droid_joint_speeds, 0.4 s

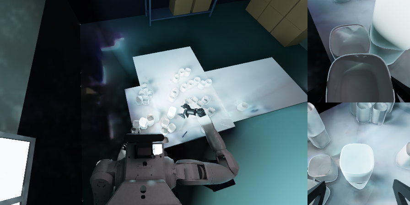R joints 8 -59 4 105 -29 -20 53, 508 -316 228, 36 73 -59, 90 -45 0, 89. L joints -41 10 -11 -127 1 32 0, 339 135 99, 78 -20 -59, -24 -97 1, 71. Camera 57 -33 1348, 43 -2 -90, -1 -100 1

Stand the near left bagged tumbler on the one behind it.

[0.00, 0.00, 0.00, 0.00, 0.00, 0.00, 0.00, 0.00, 0.05, 0.41, 0.11, -0.32, 0.12, 0.28, 0.42, 0.32]
